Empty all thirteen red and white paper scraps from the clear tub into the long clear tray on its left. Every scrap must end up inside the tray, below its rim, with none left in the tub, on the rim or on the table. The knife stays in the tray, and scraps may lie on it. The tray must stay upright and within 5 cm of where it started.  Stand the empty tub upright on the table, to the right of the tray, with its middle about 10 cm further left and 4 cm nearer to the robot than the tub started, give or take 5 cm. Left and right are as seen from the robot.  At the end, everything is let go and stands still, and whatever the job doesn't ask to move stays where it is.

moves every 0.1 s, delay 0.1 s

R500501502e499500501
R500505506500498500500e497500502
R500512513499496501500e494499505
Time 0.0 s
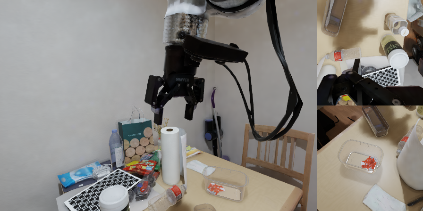C508 R508525344486599509418494443088e619447276

R500520522499494502500e490499508
R501528532499492503500e486499512
R503535540498490504500e483499515
R506540546499489505500e481499519
R510544551499488506500e480500522
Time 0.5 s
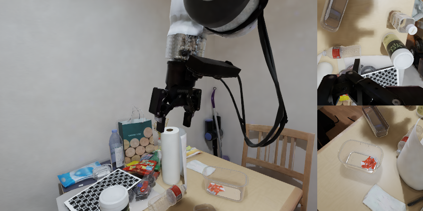C508 R510536357483598507425491435088e615446281

R514548554501488506500e480500525
R520551557502488507500e481501528
R526554558503488507500e482502531
R534555559505488506500e484503534
R541556559506488505500e487505536
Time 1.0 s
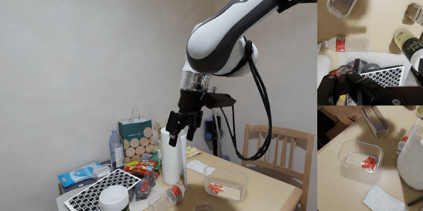C508 R520556379475597507435488424088e608447292

R548556557508489504500e490506537
R554555554509490503500e493507537
R560554549509491502500e496508537
R564551544510492500500e500508536
R567548538510493499500e503509535
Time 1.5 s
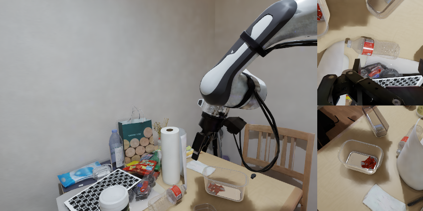C508 R539576397472595513444494417088e606449305

R566544531510493497500e506509533
R563540524509494496500e508509530
R558536518508494496500e509508527
R551530512507495496500e508508523
R543524508506496496500e508506518
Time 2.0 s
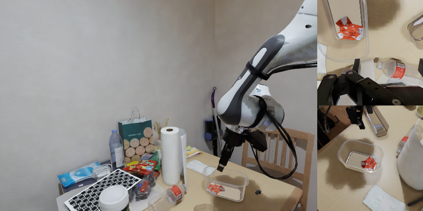C508 R565593407476595521450506414088e608453317

R533518505505497497500e506505513
R522511503504497498500e504503508
R511504502503498499500e502501504
R505500502
R502498501
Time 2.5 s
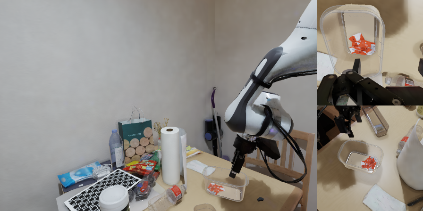C508 R572597408477595523452509413088e610454321

R502498501
R503498501
R504498501
R504499500
R503499500
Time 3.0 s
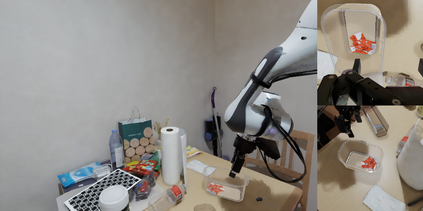C508 R572597408477594524452510413088e610454321

hold
hold
hold
hold
hold
R499514501499500500482
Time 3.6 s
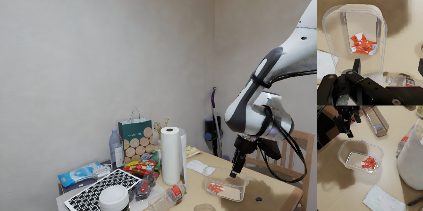C508 R573597408477594524452511413088e610455322

R498529503499500500482
R497529503499500500484
R495538505499500500477
R493543508499500501484
R492540511500500501478
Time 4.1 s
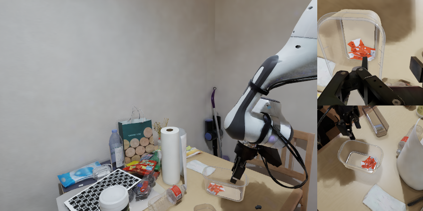C508 R573606407479595524453511413056e610459329

R492538511500500501487
R493530511500500501488
R493523510499500501493
R493516510500500501495
R494512509
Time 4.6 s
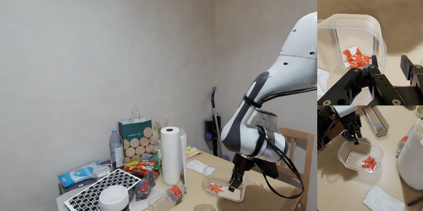C508 R571615408478595523453511413041e610464337

R495509508500500501491
R496507506500500501492
R496506506500500501486
R497505505500500501492
R497505505500500501470
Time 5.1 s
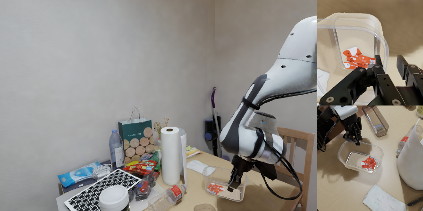C508 R571616409478595524452511413022e611466339

R497505505500499501477
R498505504500499501479
R498504503500500500488
R499503501
R499503500
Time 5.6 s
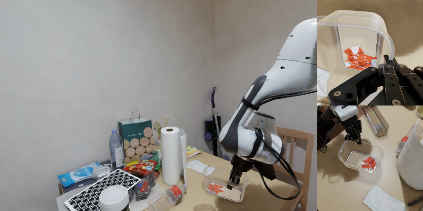C508 R570616410477594524453511413003e611467340

R499503499
R499503499
R499503499
R500503499
R500503499
R500496499
R500488499
R498473496
R497458492
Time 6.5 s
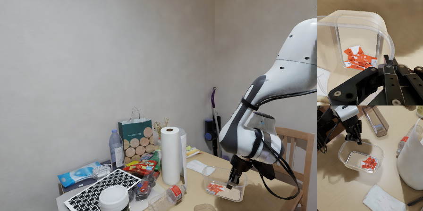C508 R570615411478594524453511412003e610464337

R494447486
R494440479
R497451477
R501465479
R505478482
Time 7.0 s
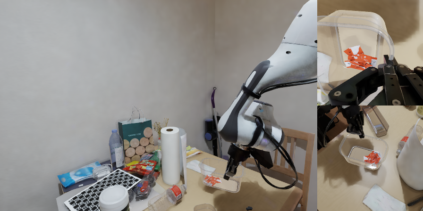C508 R567602408477594525454512412003e608459328

R507487486498502500497
R506491489498502500497
R505491491498502500497
R504490493
R502490495
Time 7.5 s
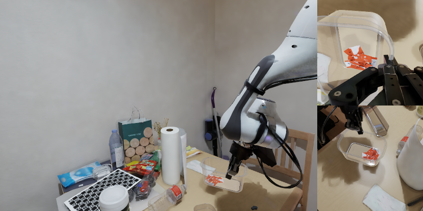C508 R568601406478595523453510412003e608456324

R500493497
R499496498
hold
R499502500
R500503501
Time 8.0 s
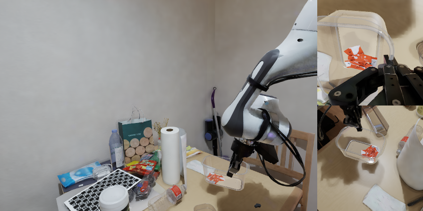C508 R568599405478595523453511413003e608455321

R500503502
R499503502
R499503502
R499503502
R499503502
R499502502
R499502503
R499501503
R499500504
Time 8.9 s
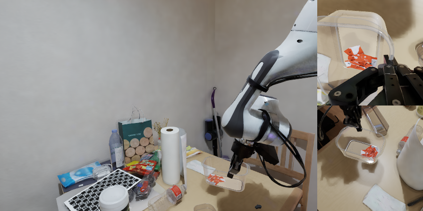C508 R568599405478595523453510413003e608455322

R499500503
R500500502
R500500501
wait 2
R495492497496504499497
R489484493491509498497
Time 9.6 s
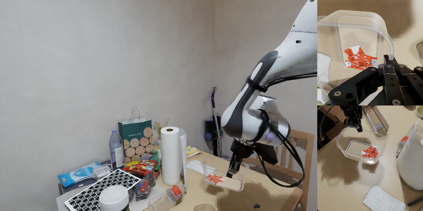C508 R568599406478595523452510413003e607455321

R479476484486514498497
R473467475483518498497
R472464467482520498497
R474465462482520499497
R482472466486517499497
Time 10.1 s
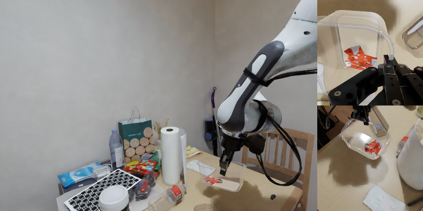C508 R558592399483598508436495423003e605453315

R484476465486516499497
R483479462485516499497
R484482464486514500497
R480481463485516501497
R475480460484518502497
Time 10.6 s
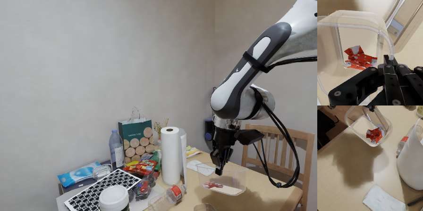C508 R550586387484598494422483439003e605450308

R478482466486515503497
R475481465485516504497
R472480463483519505497
R470480461481521507497
R468480461481522508496
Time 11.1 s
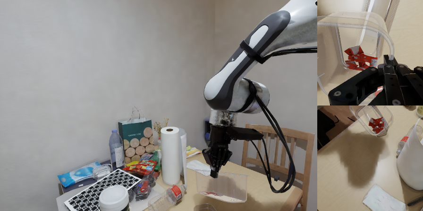C508 R541582377476595481413470461003e605450306

R469481463481522509497
R470481465481522509496
R472482467481522510497
R474483468481522511497
R477485470482522512497
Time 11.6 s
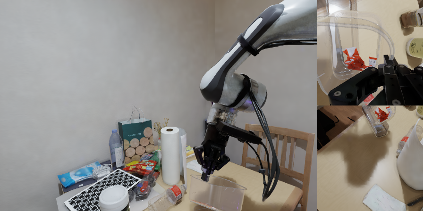C508 R531578368458586470411454493003e605449304

R480487470483522513496
R484488473483522514497
R487488476484522515497
R492489481485521516497
R497489485486520518496
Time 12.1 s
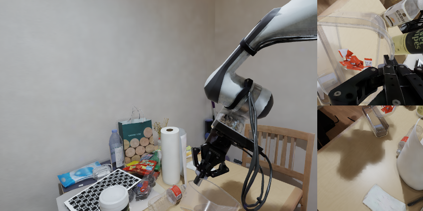C508 R525577362439573470421444523003e606449304

R504491489487519520497
R508493493488518521497
R514494497488516523496
R517496501488514525497
R522496506488512527497
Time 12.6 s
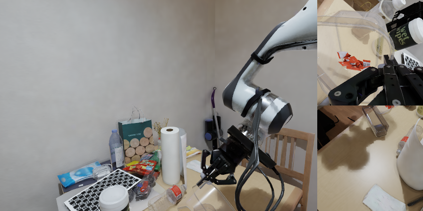C508 R529577360417550475445433549003e608451310

R526497511488510528497
R527498514489507528497
R526499516490505528497
R523499516490503526497
R521500515491501525497
